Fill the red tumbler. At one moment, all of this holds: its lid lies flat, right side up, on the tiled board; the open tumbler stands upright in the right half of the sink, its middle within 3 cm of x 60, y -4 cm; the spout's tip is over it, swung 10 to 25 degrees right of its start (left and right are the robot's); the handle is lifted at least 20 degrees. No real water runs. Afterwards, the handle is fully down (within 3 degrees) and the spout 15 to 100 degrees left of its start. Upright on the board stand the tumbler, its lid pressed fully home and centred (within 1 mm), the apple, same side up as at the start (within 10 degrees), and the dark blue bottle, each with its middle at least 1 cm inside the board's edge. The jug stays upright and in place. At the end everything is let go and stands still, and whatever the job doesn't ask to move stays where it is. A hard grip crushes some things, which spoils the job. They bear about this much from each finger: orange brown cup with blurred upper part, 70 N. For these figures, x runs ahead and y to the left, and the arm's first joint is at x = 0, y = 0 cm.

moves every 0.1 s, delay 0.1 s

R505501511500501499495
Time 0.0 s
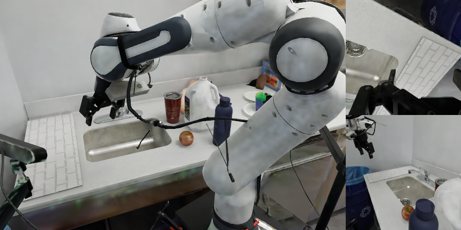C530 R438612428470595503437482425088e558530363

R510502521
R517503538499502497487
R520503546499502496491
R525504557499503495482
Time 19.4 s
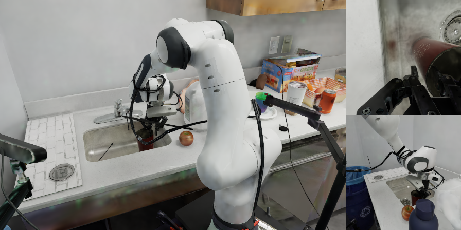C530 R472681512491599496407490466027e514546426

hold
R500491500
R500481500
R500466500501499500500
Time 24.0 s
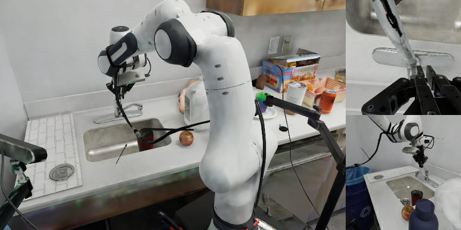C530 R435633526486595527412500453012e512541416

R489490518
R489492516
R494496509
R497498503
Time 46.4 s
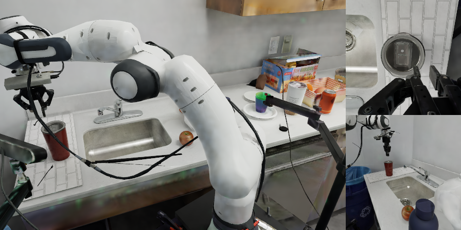C530 R373622459500600500408500461022e482560409

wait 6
R511501502500502500506
R522502504500504500506
R539504507500506501514
R548505507500508501510
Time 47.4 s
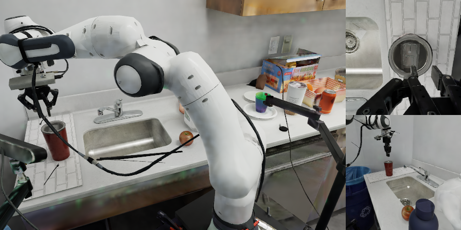C530 R381623461501600500406501466031e488553408

R559508509500510501521
R563509509500510500514
R566509509500510500526
R564508509501511501516
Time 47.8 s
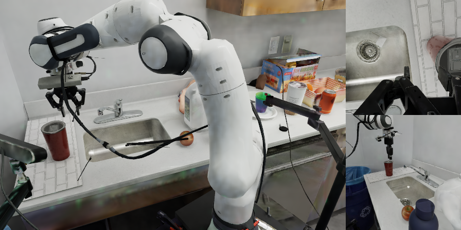C530 R407626465501600499402501481052e506539403

R564508509501511501527
R565509509501510501521
R565509510500510500520
R565509510501511500511
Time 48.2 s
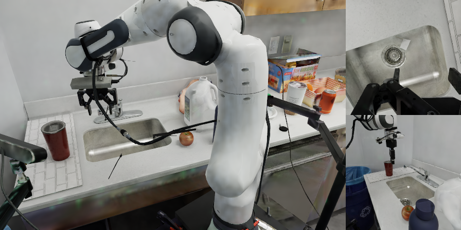C530 R434629470500600499400500497080e522531397

R564509510501511500508
R564510510501510500500
R564512510501510500500
R564512511501510500500
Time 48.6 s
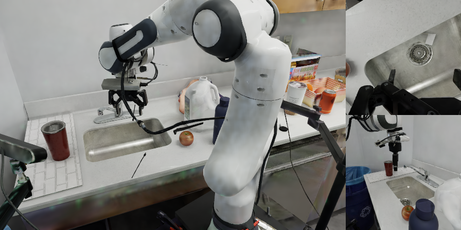C530 R464633475500600499401500516088e537527390

R563514509501507500500
R563514510501504500500
R563516510501504500500
R563517510501504500500
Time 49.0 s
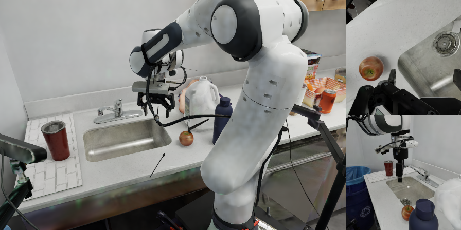C530 R488638479500600499403500524088e545527386

R555516509501503500500
R549515508501502500500
R536511505501502500500
R528509504
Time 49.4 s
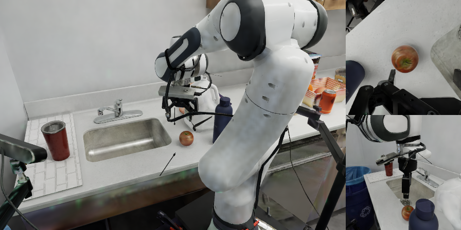C530 R509644483500600499404500529088e549527384

R512504501
R504502500
R499501499
R499501499
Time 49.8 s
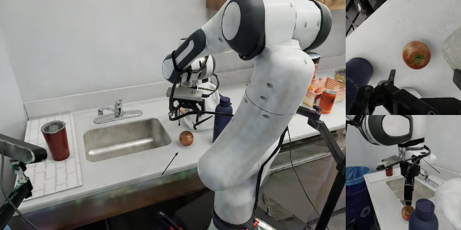C530 R512645484499600500404499529088e550527383

hold
hold
R501509498
R501518497
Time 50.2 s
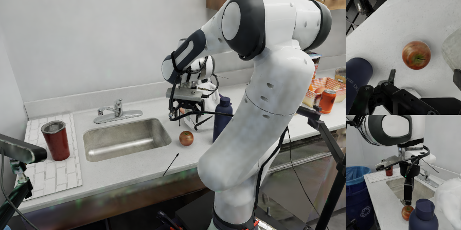C530 R512646483500600500404500529088e549527384

R501529498
R500532500
R499532500
R498530500
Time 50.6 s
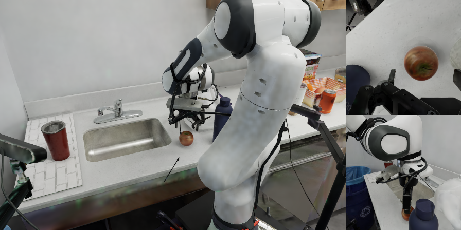C530 R512658482500600500404500529088e545527389

R499524500
R499519501
R499509501500500500460
R499503500500500500460
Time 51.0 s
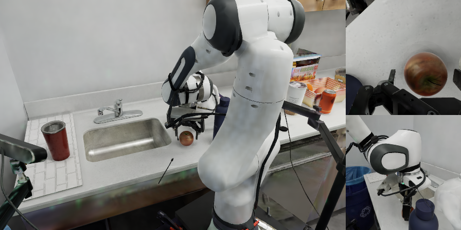C530 R512666482500600500404500529085e541528394

R499500500500500500460
R500500500499500500460
R500500500499500500460
R500501500499500500460
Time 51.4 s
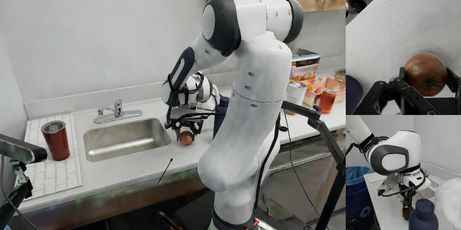C530 R512666482500600500404500529063e541528395

R500493500500500500460
R500485500500500500460
R500478500
R500477500
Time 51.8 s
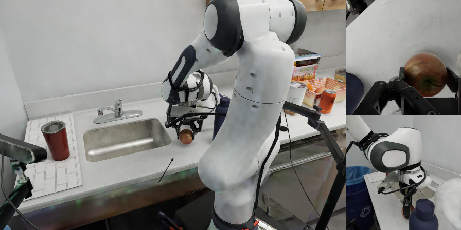C530 R512662482500600500404500529063e543527393

R501487500
R501496500
hold
hold
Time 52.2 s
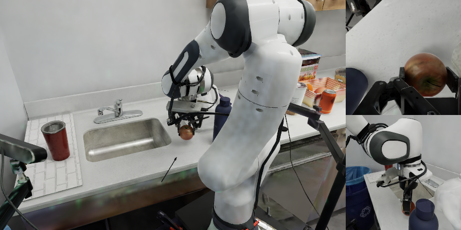C530 R512659482500600500404500529063e545527390

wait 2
R490499495500498500490
R480499489500497500490
R464499480500494500490
R457498475500493501490
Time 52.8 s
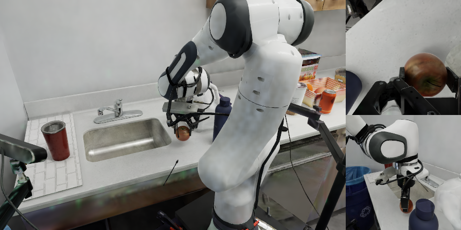C530 R504658478501600500403501523063e544527389

R447498470500491501490
R443498468500490501490
R441498467500490500490
R442498469499490500490
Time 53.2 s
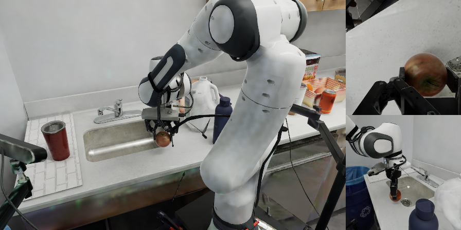C530 R481658465500600501400500508063e541527388

R442499470499490500490
R441499469499491500490
R441499468500491500490
R441498468499490500490
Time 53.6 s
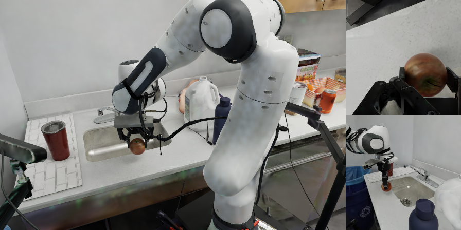C530 R456657452500600501400500493063e533527389

R441498469499490500490
R441498470499490500490
R441499469499490500490
R442499469499490499490
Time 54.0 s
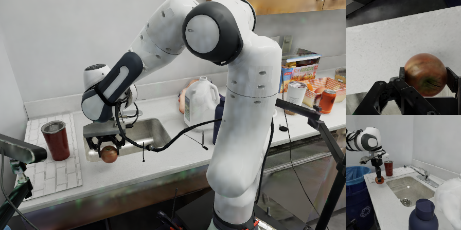C530 R431657439500600500403500477063e521530392

R439499473500490499490
R438499477500490499490
R436502487500494499490
R434504494500497499490
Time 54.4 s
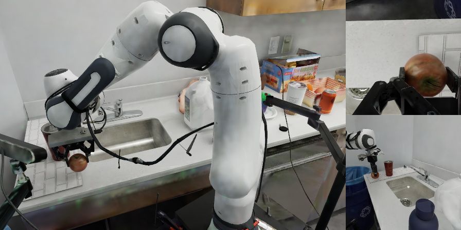C530 R405657428500600500407500464063e506537396

R438504501
R443504502499498499490
R459507504
R471512503
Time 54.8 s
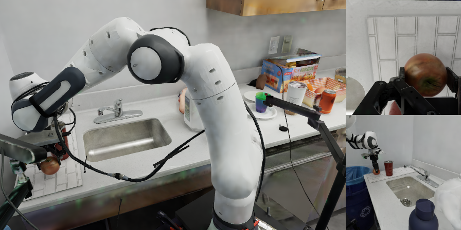C530 R382659429500600499408500462063e491548400

R487515501
R495512499
R500508500
R500506501
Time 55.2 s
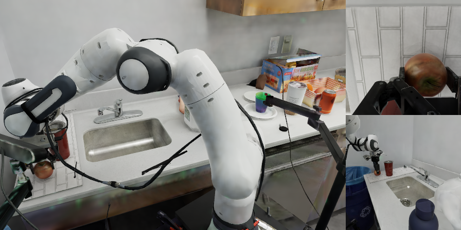C530 R379665429501600499408500462063e485553402

R500503501501500500514
R500501500501500500514
R500501500501500500514
R500501500500500500507
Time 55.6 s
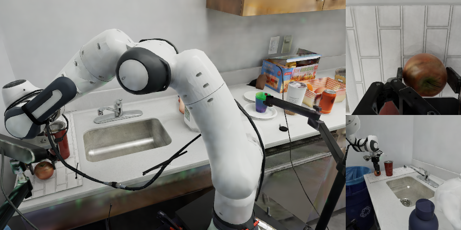C530 R379665429501600500408500462077e485553402

hold
hold
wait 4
R500489500
R500478500
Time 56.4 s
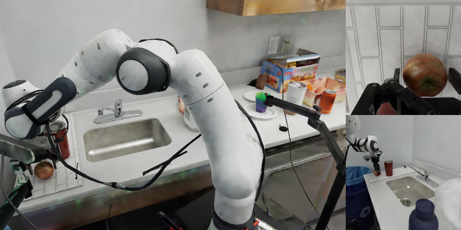C530 R378665430500600500408500462076e486552401

R511464503
R522460506500501500500
R542467513500504500500
R556475517500505500500
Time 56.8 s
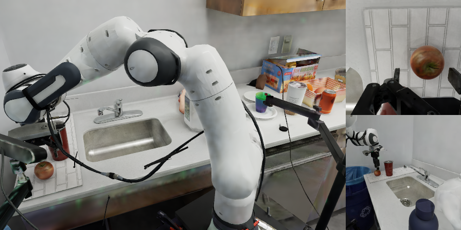C530 R386649432500600500407500464076e495544399

R562480518500505500500
R560478517500506501500
R559477516500506500500
R559477518500505500500
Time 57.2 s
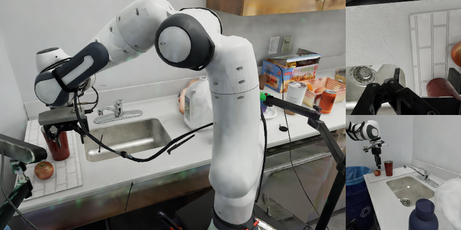C530 R412640440500600500404500473076e514533394

R560478518499505500500
R560478517499505500500
R560478517500505500495
R559478516501505500495
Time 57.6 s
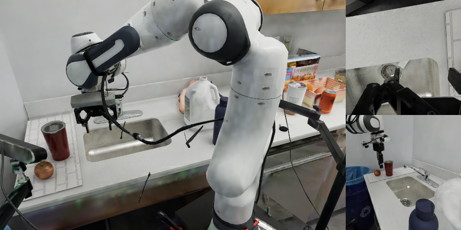C530 R436630448500600499402500481075e532528387

R560480518500505500500
R561481519500505499500
R561483520500505499500
R561483518501505499500
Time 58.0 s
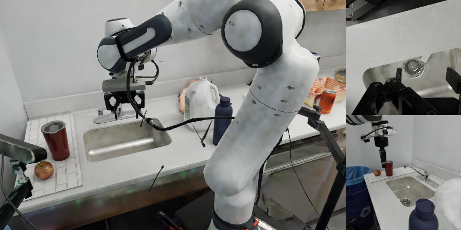C530 R461622457500600499401500489071e548527378

R562485518501505500500
R563486519501506499500
R562488519500506499500
R561488519500505499500
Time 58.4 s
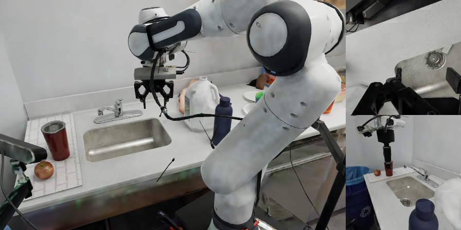C530 R487616464500600500400500498071e558529370

R562489519500505500500
R564490519501506499500
R563493519500506499500
R562494520500505499500
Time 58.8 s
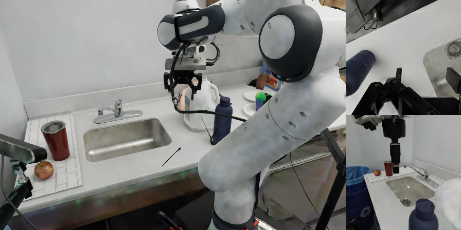C530 R513612472499600500400499507071e563531365

R562494521500505499500
R563494520500506499500
R556496517500505499500
R550497517500504499500
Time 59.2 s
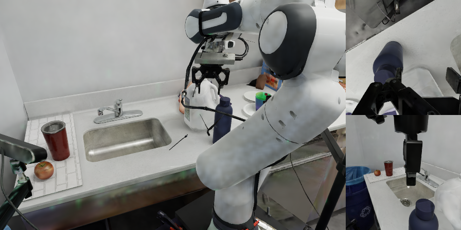C530 R539610481499600500401499515071e563531364

R537498513500503498500
R529498510500503499500
R514499504
R505499501
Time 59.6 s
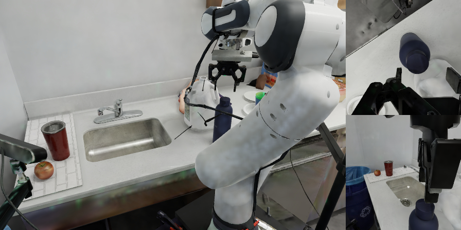C530 R551609485499600500402499519071e562531365

hold
hold
hold
hold
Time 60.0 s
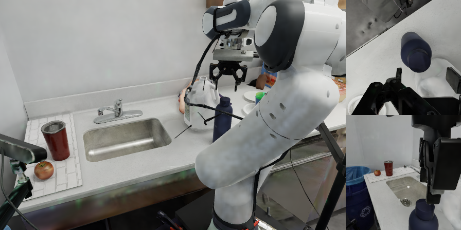C530 R551609484500600500402500519071e562530366

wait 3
R500509499
R500517499
R500527500
R500529501
R500524501
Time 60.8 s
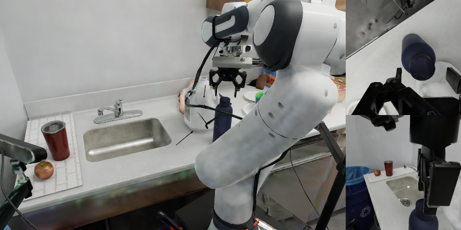C530 R551619484500600500402500519071e562530366

R500517501
R500508501500500500460
R500503501500500500460
R500500501500500500460
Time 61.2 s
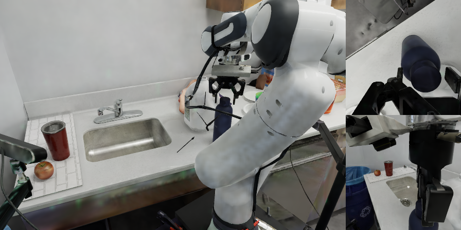C530 R550623484500600500402500519058e561530367

R500500501500500500460
R500500501500500500460
R500500501500500500460
R500492501500500500460
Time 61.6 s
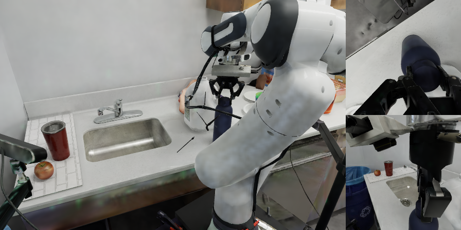C530 R551623484500600500402500519042e561530367

R500485501500500500460
R500478500
R499477499
R498486498
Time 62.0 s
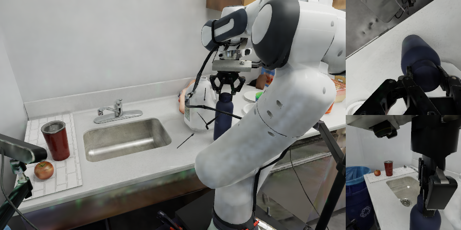C530 R551617484500600500402500519042e562530367

R498494499
hold
hold
hold
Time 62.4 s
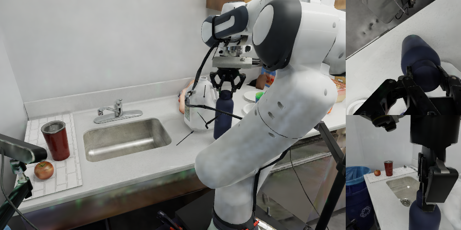C530 R551615484500600500402500519042e562530366

hold
hold
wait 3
R490500495500499500490
R479500491500497500490
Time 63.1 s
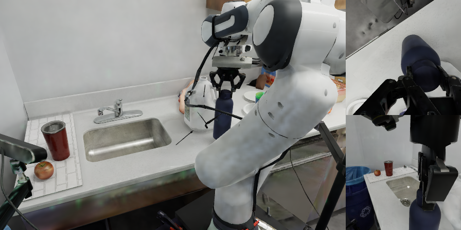C530 R550615484500600500402500519042e562530365

R462501485500496500490
R455501482500495500490
R445501477500494500490
R440500475500494500490
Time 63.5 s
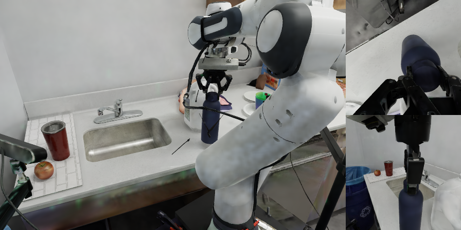C530 R531615476500600500401500511042e563531363

R438501474500494500490
R439501475500494500490
R439501476500494500490
R438500476500493500490
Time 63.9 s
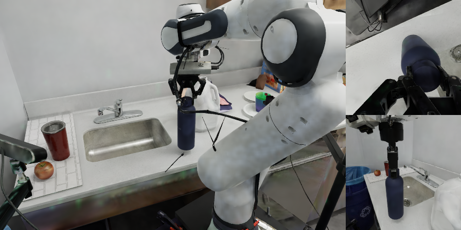C530 R504615465500600500400500501042e562531363

R438501476500493500490
R438501477500494500490
R438500478500494500490
R438500478500494500490
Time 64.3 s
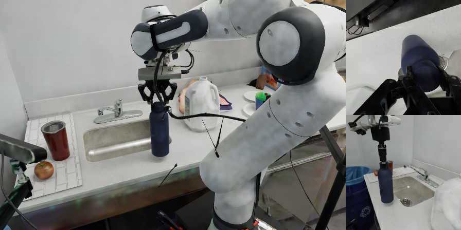C530 R478615455500600500400500490042e557529367

R438500478500494500490
R438500477500493500490
R438500477500493500490
R438500478500494500490
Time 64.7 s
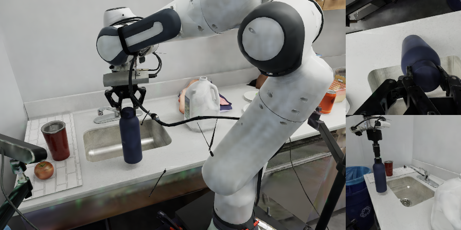C530 R452615444500600500402500480042e547527375

R438500477500494500490
R437500477499494500490
R437500477499494500490
R438500478500494500490
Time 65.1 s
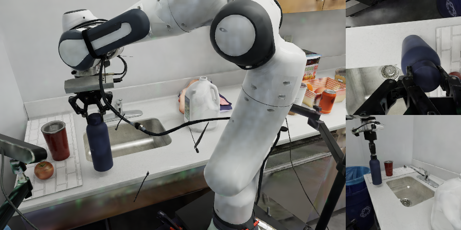C530 R425616434500600499405500470042e532527383

R443499480501494500490
R448499482501494499490
R462505489500496499490
R471511493500498499490
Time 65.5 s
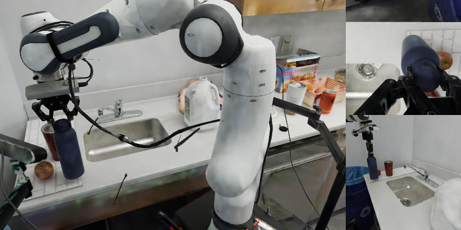C530 R403616425500600499407500462042e519530390

R488514498
R495513500
R500510502
R500508503
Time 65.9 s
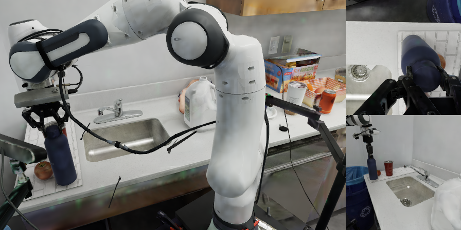C530 R400621424500600499408500462042e513532392

R499503502501500500520
R500501502501500500520
R500501502501500500520
R500502502500500500513
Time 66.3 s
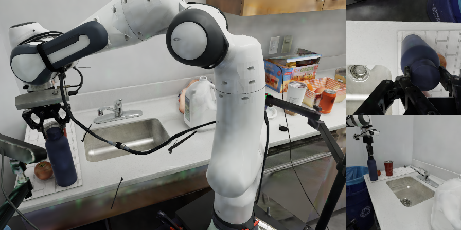C530 R400622424500600500408500462058e513532392

R501503501500500500505
R500502501
hold
hold
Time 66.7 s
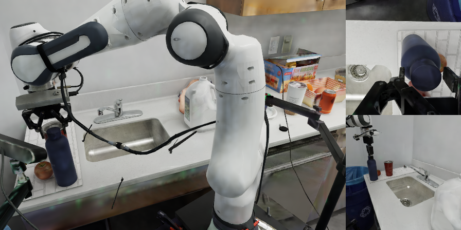C530 R400622425500600500408500462062e514532392

R500489500
R501479501
R514470503500500500512
R525471505500500499512
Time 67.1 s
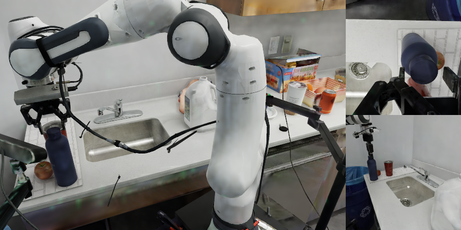C530 R402615425500600500408500462065e517531391

R537476508499500500522
R541480508499500500514
R536487507499500500513
R526490504
